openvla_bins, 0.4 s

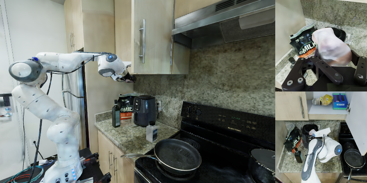R -64 -90 986, 30 35 89, 93 10 -35, 78. Camera 576, 1 -99 -15

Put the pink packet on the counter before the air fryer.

119 163 136 127 125 127 114
